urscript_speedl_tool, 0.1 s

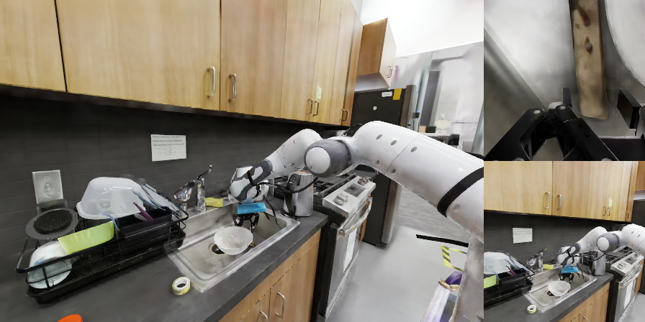R 38 523 872, 5 100 -2, -98 5 -18, 52. Camera 558, 1 17 99, 100 -3 0

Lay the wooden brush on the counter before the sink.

speedl(in_tool([-0.002, 0.000, 0.019, 0.02, 0.00, 0.03]), a=5)
rq_move(116)
